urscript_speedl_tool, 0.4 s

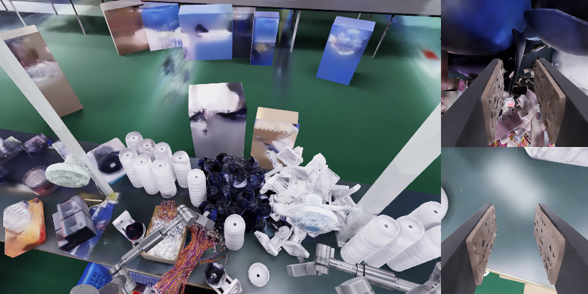R 360 1286 314, -3 97 25, 99 0 13, 29. L -87 1329 563, 42 90 13, 79 -29 -54, 23. Camera 1433, -1 75 66, 100 2 0

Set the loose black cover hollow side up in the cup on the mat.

speedl(in_tool([0.000, 0.000, 0.000, 0.00, 0.00, 0.00]), a=5) # right
rq_move(160) # right
speedl(in_tool([-0.002, 0.001, 0.010, 0.00, 0.00, 0.00]), a=5) # left
rq_move(187) # left
